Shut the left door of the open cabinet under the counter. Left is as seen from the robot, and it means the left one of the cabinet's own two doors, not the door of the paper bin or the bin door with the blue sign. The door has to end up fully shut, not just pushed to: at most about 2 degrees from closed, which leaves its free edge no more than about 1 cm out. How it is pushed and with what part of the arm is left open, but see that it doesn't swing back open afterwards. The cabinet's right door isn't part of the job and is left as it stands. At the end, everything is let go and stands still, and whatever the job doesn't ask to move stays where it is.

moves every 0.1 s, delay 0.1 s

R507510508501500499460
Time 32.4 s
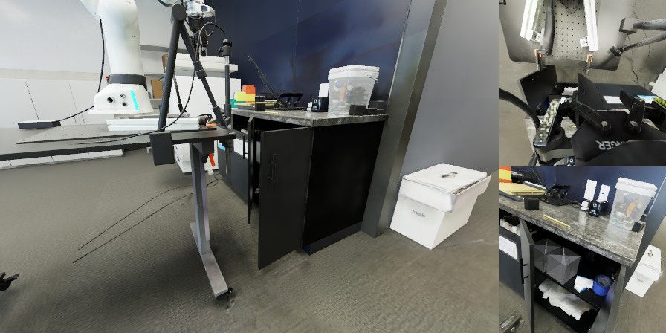C519 R436457526501600506445496584084e348358445

R515520516501500499460
R521530523502501498460
R523538527502501499460
R523541529502501499460
R519534524501501500460
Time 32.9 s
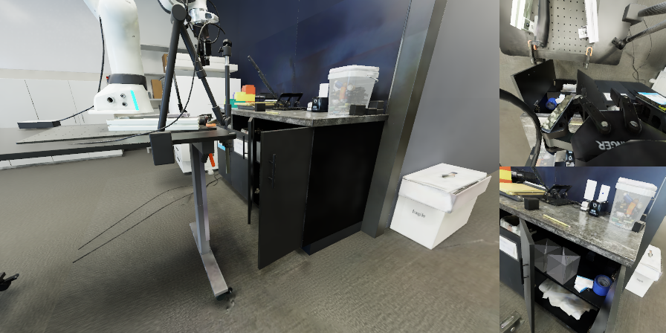C519 R441464531504600508445495583048e355354450

R519533524501502500460
R521532526502502499466
R524534528503503499476
R521530524502503499486
R521532524502503500500
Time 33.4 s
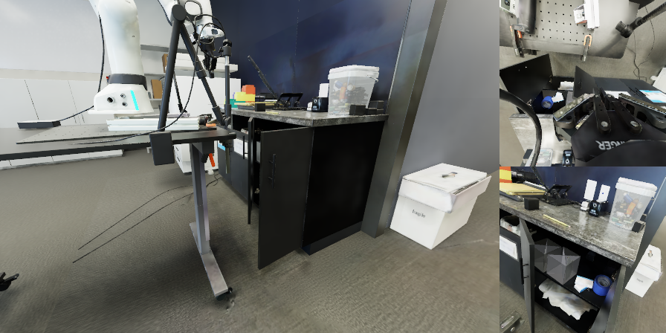C519 R447477538506599511445494583002e370350461

R522534525502502499500
R524538526502502498500
R521533522
R521535522501502499500
R522537523502502499500
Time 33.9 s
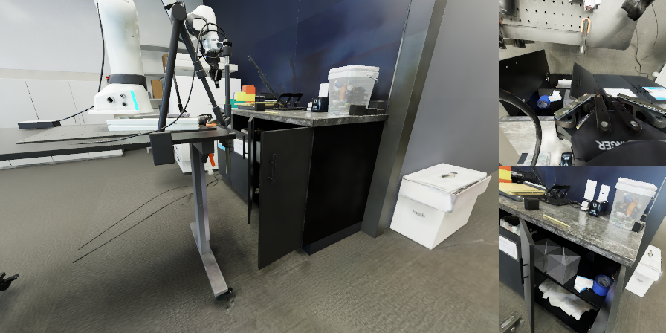C519 R453489545508599513446493584000e385351473

R524540525502502499500
R520534522502502499500
R521537522502502499500
R523538522503502499500
R525541522503502498500
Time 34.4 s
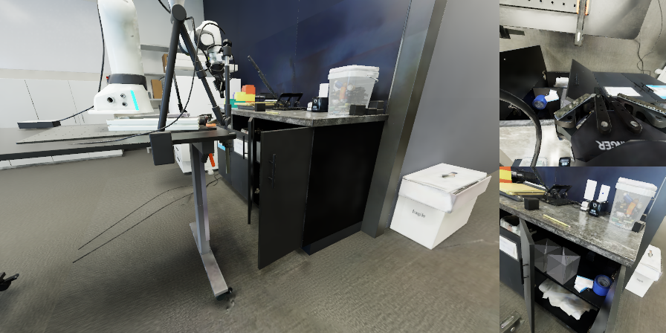C519 R458502551509598515446492584000e401355483

R522536519502502499500
R521538520502502498500
R522539521503502498500
R524542522503502498500
R521536518502502498500
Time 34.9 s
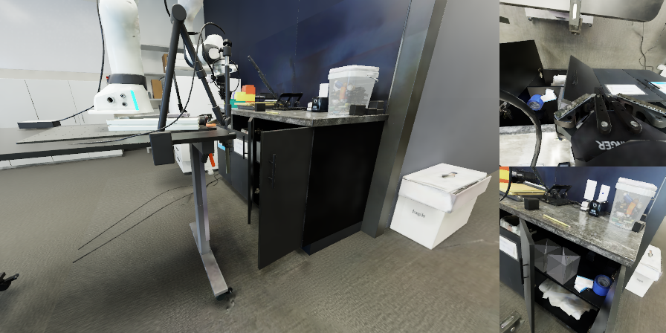C519 R465515557511598518447490584000e413364492

R524538518502502498500
R526539518502501497500
R528541520503501497500
R525536517502501497500
R528537516502501498500
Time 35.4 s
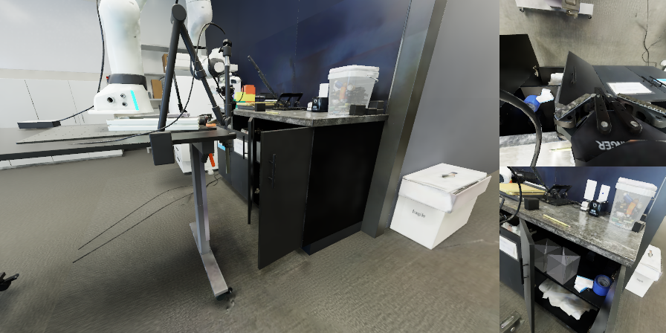C519 R471528562513597520448489585000e423375502

R531537515502501497500
R535538516503501497500
R530530513503501497500
R535528511503500497500
R542524508503500497500
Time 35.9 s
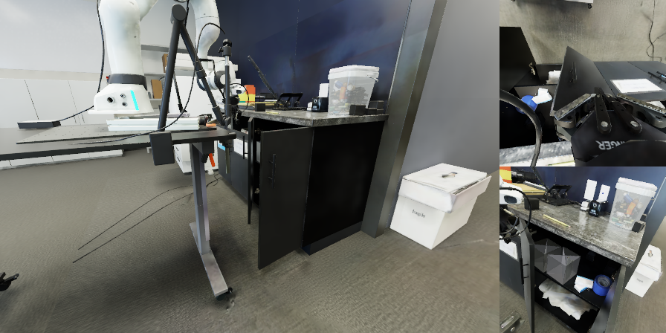C519 R479540566516596522450488586000e431387507

R538518506502499497500
R544511504504499495500
R546507503507499493500
R550503504509498491500
R552503504510498490500
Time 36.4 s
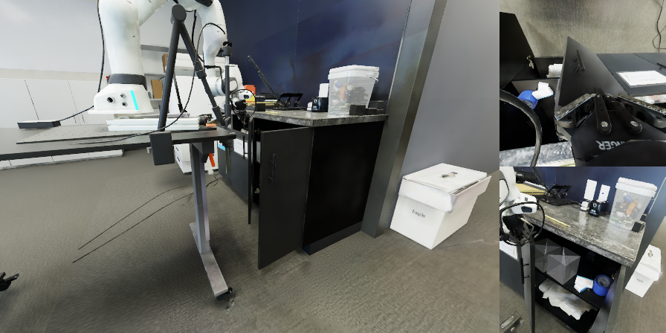C519 R493545566521594526451487586000e437396507

R555503506510498489500
R555503509510499488500
R552502513510499489500
R549502515510499489500
R542502516508498490500
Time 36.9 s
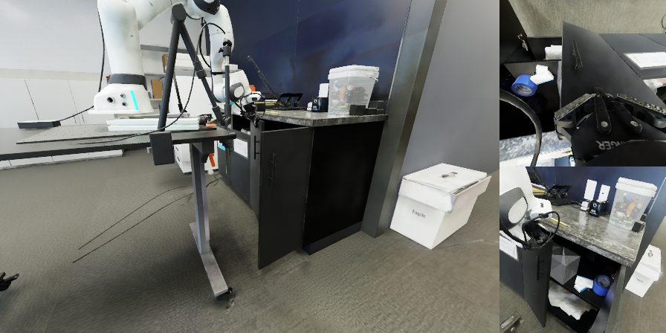C519 R510545567533587536449484585000e444404503

R537502515507498492500
R529501514506498494500
R524500513505498495500
R520500511503498496500
R518499510502498497500
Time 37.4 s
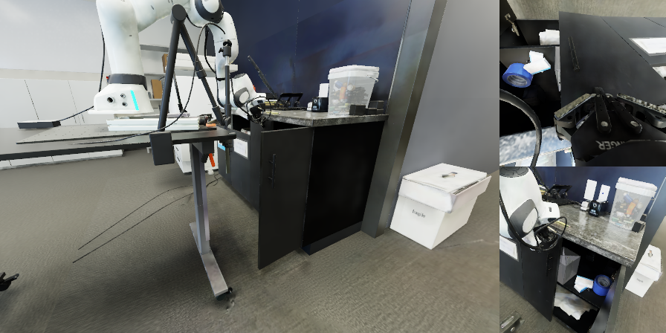C519 R520546570539582542448482584000e448412502

R517499509501498498500
R516500509
R516501508
R516501507
R515500506
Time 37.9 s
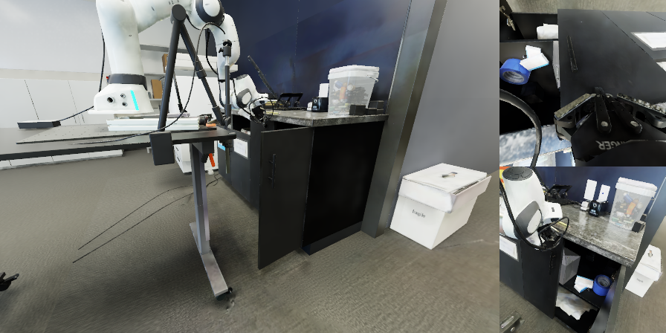C519 R524546573540581543448481583000e448415502

R515499506
R505498500
R494497495
R482492488499499499540
R469487481497499500540
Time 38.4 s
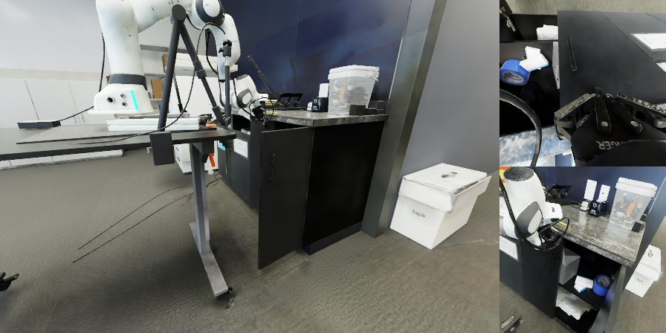C519 R523546573539581543448481583001e448414501

R465484478496499501540
R459467473493499504540
R455451469491499506540
R457437468489499507540
R458429467487500509540
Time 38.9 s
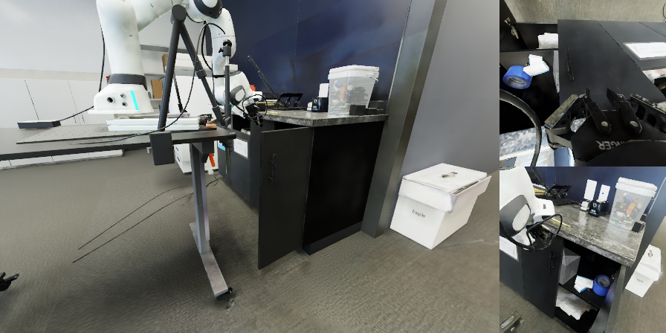C519 R512541569537583542447481583043e445405501

R467444472489500507537
R473453476491501506528
R477464480493501506519
R481477484494502505509
R486485488496502504500
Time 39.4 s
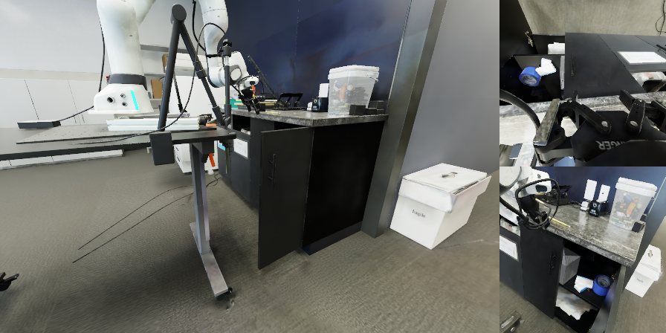C519 R505524563531588535447486583084e436385497

R489490491497502503500
R491494493498502503500
R493495494498502503500
R494494495499502502500
R495493496
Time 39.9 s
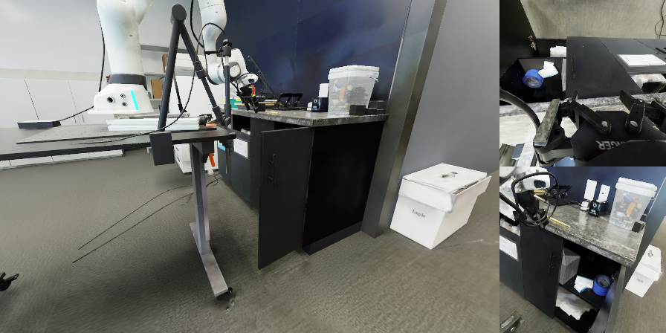C519 R503523561530590533448487584084e434382496

R496494497
R497496498
R498498499
hold
hold
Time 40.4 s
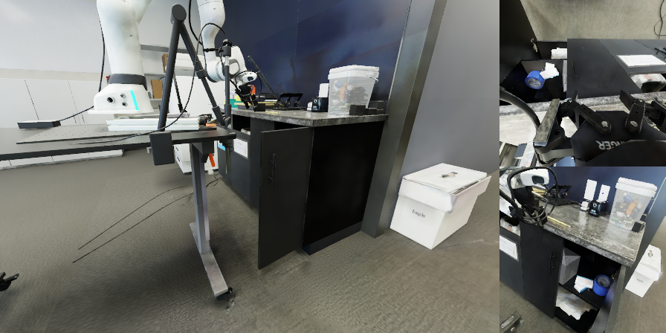C519 R502521560529590532449487585084e433380495

R502502501
R502502501
R502502501
R502502501
R502502501
R502502501
R502502501
R502502501
R502502501
R502502501
R502502501
R502501501
R503501502
R503500502
R502500502
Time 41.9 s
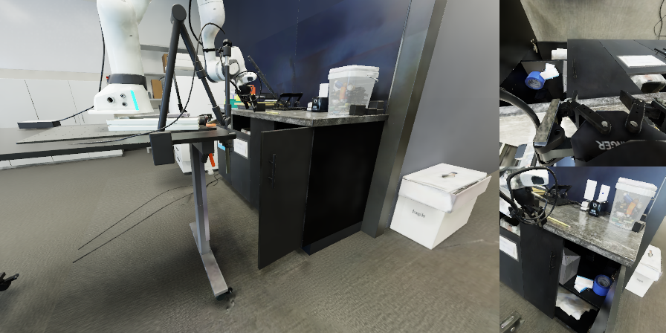C519 R501521560529590532449487585084e433380495

hold
hold
hold
hold
hold
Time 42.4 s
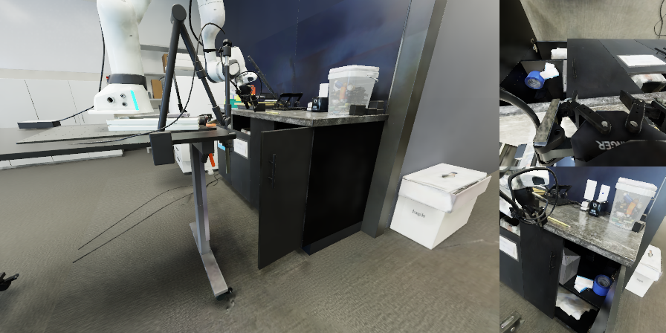C519 R502521560529590532449487585084e433380496

hold
hold
hold
hold
hold
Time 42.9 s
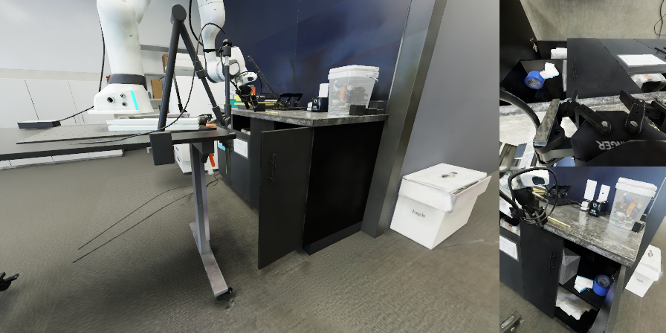C519 R502521561529590532449487585084e433380496

hold
hold
hold
hold
hold
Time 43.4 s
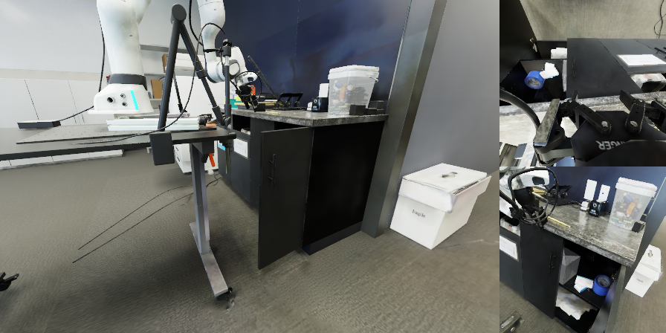C519 R502521561529590532449487585084e433380496

done
